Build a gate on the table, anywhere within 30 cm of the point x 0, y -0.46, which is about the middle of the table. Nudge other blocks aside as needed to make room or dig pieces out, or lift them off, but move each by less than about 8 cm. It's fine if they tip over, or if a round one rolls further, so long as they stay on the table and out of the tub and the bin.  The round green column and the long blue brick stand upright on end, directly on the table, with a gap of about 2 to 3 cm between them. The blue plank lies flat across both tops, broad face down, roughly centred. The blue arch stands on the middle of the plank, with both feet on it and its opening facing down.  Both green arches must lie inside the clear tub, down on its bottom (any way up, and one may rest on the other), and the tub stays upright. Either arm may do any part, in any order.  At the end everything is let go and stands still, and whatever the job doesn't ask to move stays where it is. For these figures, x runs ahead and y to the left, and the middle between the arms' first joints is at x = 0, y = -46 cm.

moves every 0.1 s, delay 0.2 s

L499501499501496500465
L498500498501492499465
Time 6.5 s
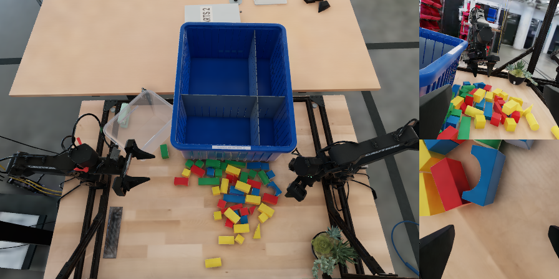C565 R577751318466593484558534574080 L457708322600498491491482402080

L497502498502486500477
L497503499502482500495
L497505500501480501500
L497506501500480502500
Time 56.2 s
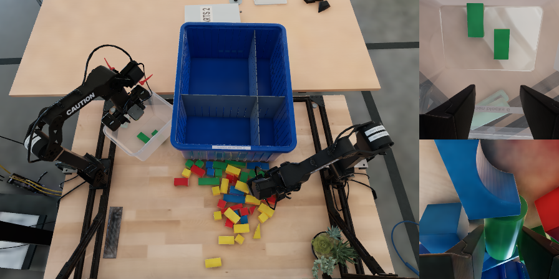C565 R554761328474589538413495450027 L426724380499600502435501424039

R499499500500500500474
R500494500
R500488500
R500489499
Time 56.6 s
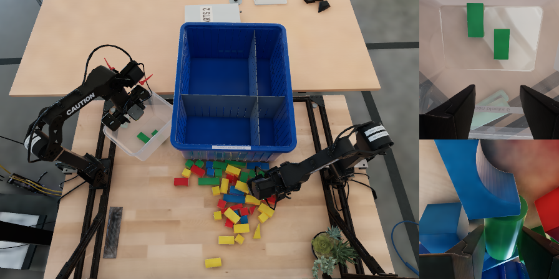C565 R554760328474589538413495451027 L426724380499600502435501424039

R500489500
R500487500
R499485500
R500485500
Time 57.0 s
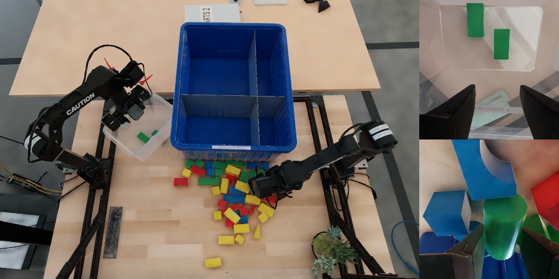C565 R554756328474589538413495451027 L426724380499600502435501424039

R500484500
R500489500
R500495500
hold
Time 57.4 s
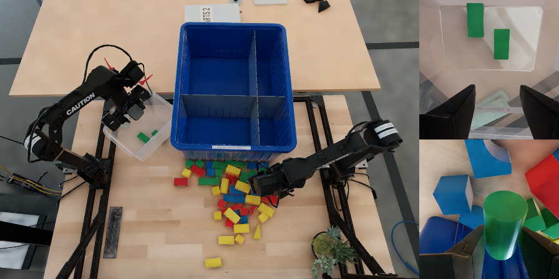C565 R554750328474589538413496451027 L426724380499600502435501424039

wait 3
R497498499499502502490
R491493496494508508490
R484486493488515515490
R479479490483521520490
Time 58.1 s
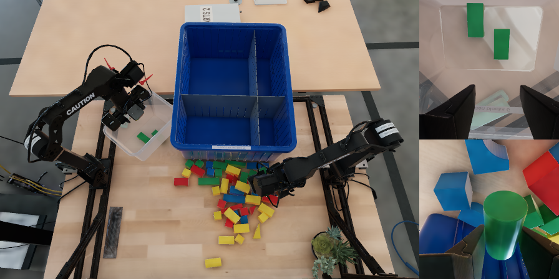C565 R553749328472589537412492454027 L426724380499600502435501424039

R476472489480524522490
R476469489478524522490
R479470490479522520490
R484474492483517516490
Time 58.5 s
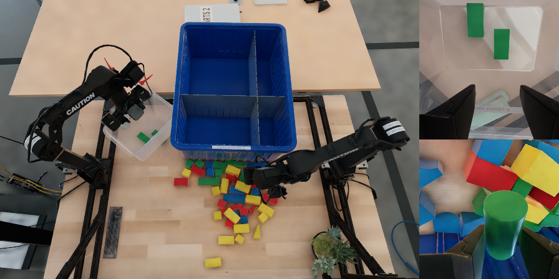C565 R543738323457587525410458490027 L426724380499600502435501424039

R490483495489510510490
R495493498495504504490
hold
hold
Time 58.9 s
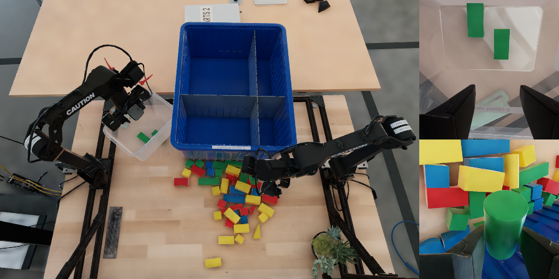C565 R538731321448583518417445513027 L426724380499600502435501424039

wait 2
R497500499499501501490
R488500496497503503490
R476501490492507506490
R464503486488510510490
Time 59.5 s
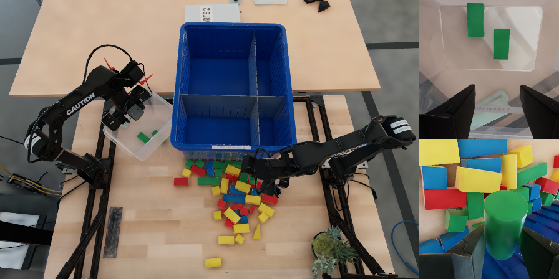C565 R537731321447583518418445514027 L426724380499600502435501424039

R454505482484512512490
R447507479481514513490
R442508475477515514490
R439510473475515515490
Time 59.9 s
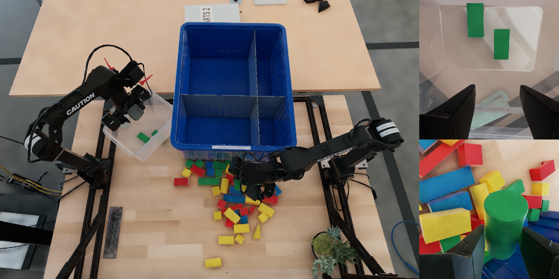C565 R519732314437577511432439540027 L426724380499600502435501424039

R439513473473515514490
R441515473472514513490
R445517474471512513490
R451517474471510512490
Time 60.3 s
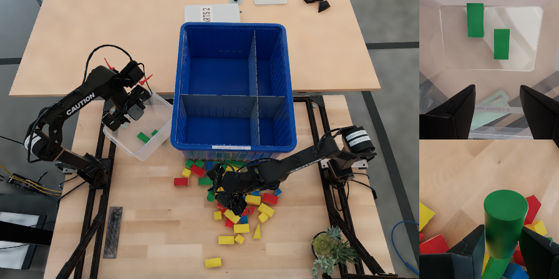C565 R498736305427568501452447570027 L426724380499600502435501424039

R458518476473509510490
R464517479475507508490
R471516483478505507490
R479513486481504506490
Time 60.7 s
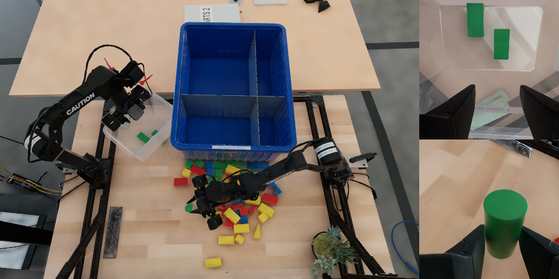C565 R478745295416554489472476593027 L426724380499600502435501424039

R486511490486503504490
R492506494492501502490
R496502497497500501490
hold
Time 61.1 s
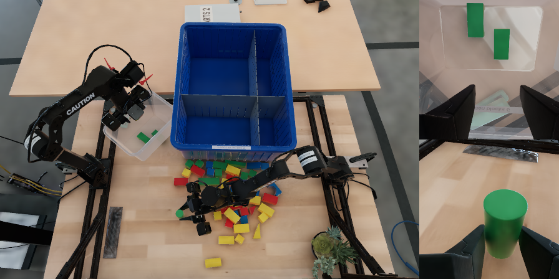C565 R472749291413546482477495597027 L426724380499600502435501424039

hold
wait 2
R500503500
R500506500
R500507500
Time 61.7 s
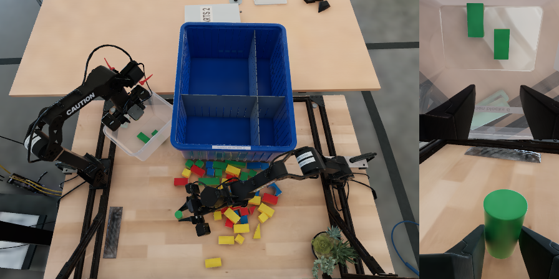C565 R471750291413546482477495597027 L426724380499600502435501424039

R500505500
R500505500
R500505500
R500503499
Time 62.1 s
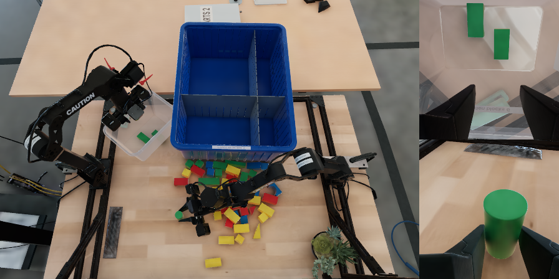C565 R471752291413546482477495597027 L426724380499600502435501424039

R500503499
R500503500
R500503500
R500502500
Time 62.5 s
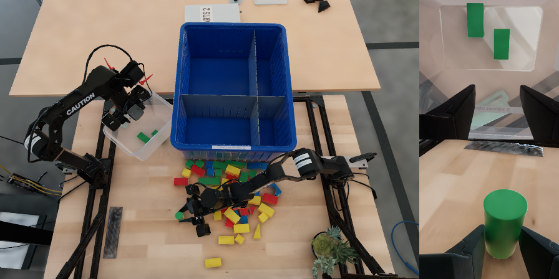C565 R472753291413546482477495597027 L426724380499600502435501424039

R500503500
R500503500
R500502500
R500502500
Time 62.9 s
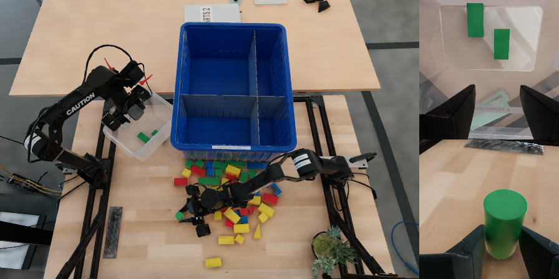C565 R472754291413546482477495597027 L426724380499600502435501424039

R500502500
R500502500
R500502500
R500503500
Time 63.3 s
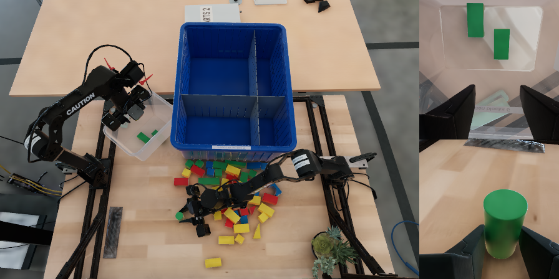C565 R472755291413546482477495597027 L426724380499600502435501424039

R500502500
R500502500
hold
hold
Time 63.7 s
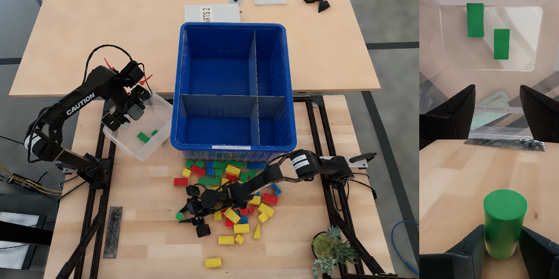C565 R471756291413545482477495597027 L426724380499600502435501424039

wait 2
R500501500500500500517
R500501500500500500517
R500500500500500500515
hold
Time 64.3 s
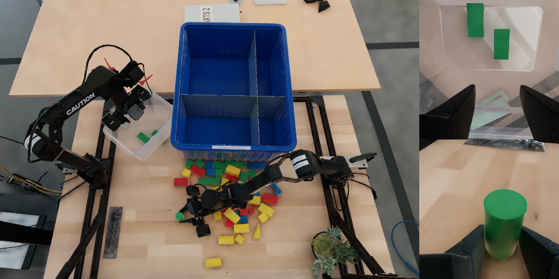C565 R472756291413546482477495597040 L426724380499600502435501424039

hold
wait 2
R500494500
R500488500
R500488500
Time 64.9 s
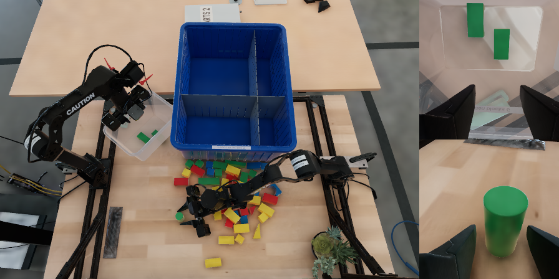C565 R472756291413546482477495597042 L426724380499600502435501424039

R500488500
R500486500
R500484500
R500484500
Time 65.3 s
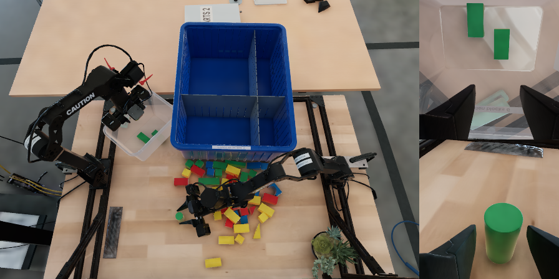C565 R472751291413546482477495597042 L426724380499600502435501424039

R500488500
R500489500
R499486500
R499483500
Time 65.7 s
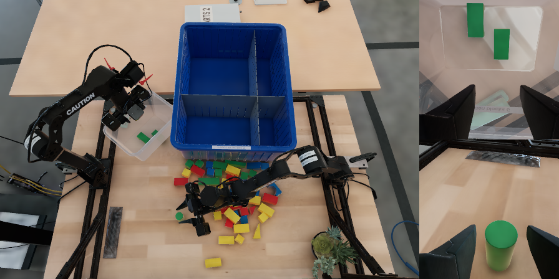C565 R472746291413546482477495597042 L426724380499600502435501424039

R499483500
R500484500
R500489500
R500488499
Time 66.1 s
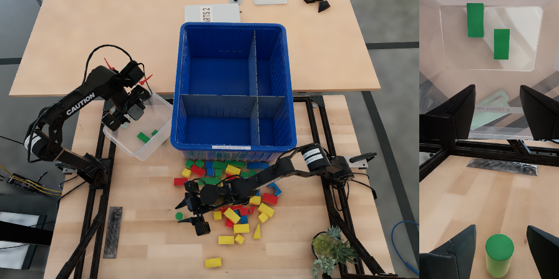C565 R471740291413546482477495597042 L426724380499600502435501424039

R500487500
R500488500
R499493500
hold
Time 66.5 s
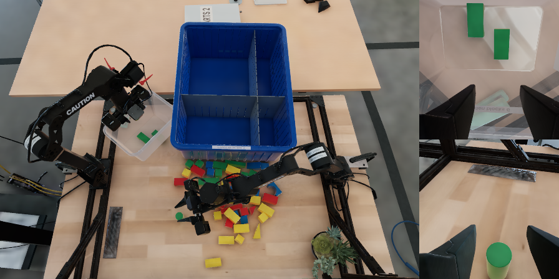C565 R471735291413546482477495597042 L426724380499600502435501424039

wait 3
R501501500
R502501501502499500500
R504501501505499500500
R505499502508498500500
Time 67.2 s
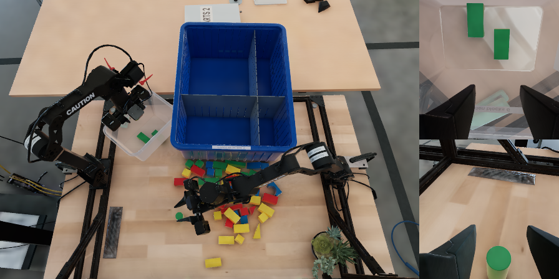C565 R472735291413546482477495597042 L426724380499600502435501424039

R507500502510497499500
R510501502513495499500
R511500504515495499500
R513500504517493499500
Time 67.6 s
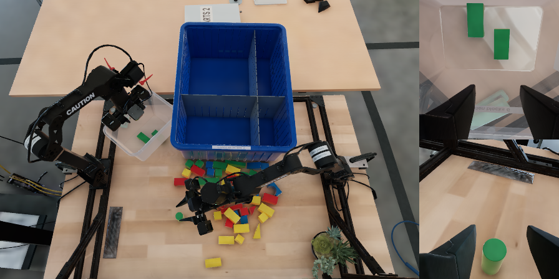C565 R474735291414549484472482594042 L426724380499600502435501424039

R515501504519492499500
R517501505520491498500
R518501506522491498500
R519501507523490497500
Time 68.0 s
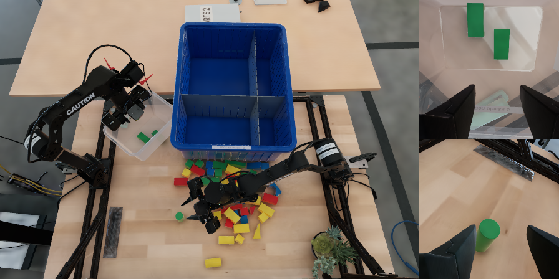C565 R480735292416553487461460583042 L426724380499600502435501424039

R521501507524489497500
R523501507525487496500
R524502507525485496500
R525501508526485496500
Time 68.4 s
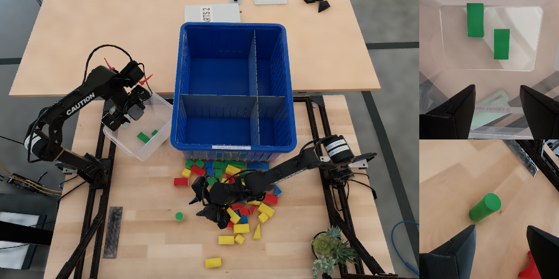C565 R488736294420559491448438558042 L426724380499600502435501424039

R526502509526484496500
R527502509526483495500
R527502510526482494500
R528502510526482493500
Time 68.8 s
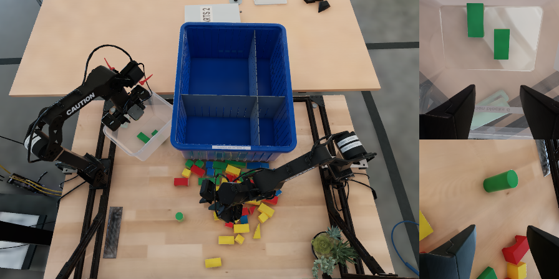C565 R499737296425566495435427520042 L426724380499600502435501424039

R528502510525482493500
R529502510524481493500
R528502510523481493500
R528502510523480493500
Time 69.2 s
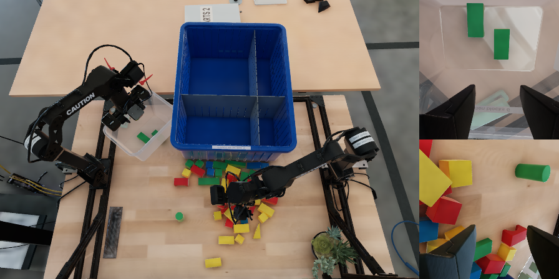C565 R510739300432573500429433477042 L426724380499600502435501424039

R527501510522480492500
R527502510521481492500
R526502511519482492500
R525502510518482492500
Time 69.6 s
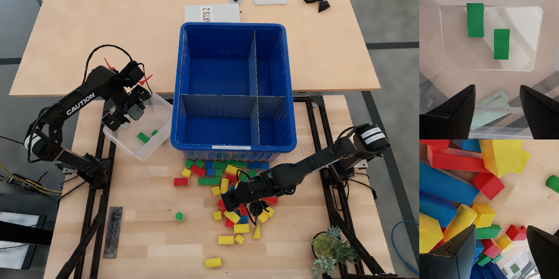C565 R521740304438578504434450444042 L426724380499600502435501424039

R523501509516483492500
R521501509515484493500
R519501509514486494500
R517501508512487494500
